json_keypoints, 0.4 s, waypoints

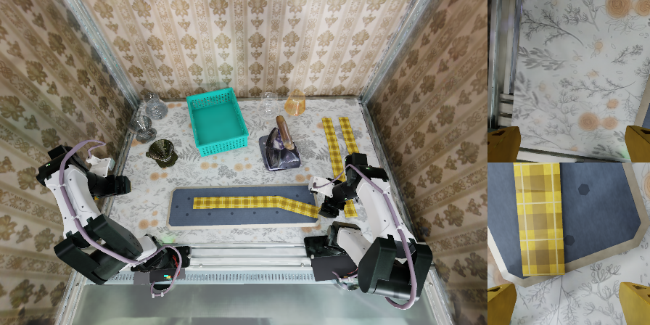R 146 -283 68, 12 31 -94, 92 -38 -1, 72. L 200 432 154, 20 0 -98, 13 -99 3, 70. Camera -124 1 852, 50 -1 -87, -7 -100 -3
{"right": {"points": [131.1, -320.5, 181.5, 103.0, -265.6, 68.7, 188.2, -301.1, 68.0]}, "left": {"points": [176.0, 432.1, 272.1, 205.9, 387.3, 155.9, 193.9, 476.2, 153.1]}}

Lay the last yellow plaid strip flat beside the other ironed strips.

{"right": {"points": [131.2, -320.5, 181.7, 103.7, -265.9, 68.8, 187.7, -300.9, 68.1]}, "left": {"points": [179.9, 441.2, 275.1, 210.5, 399.2, 157.8, 194.5, 488.9, 156.8]}}
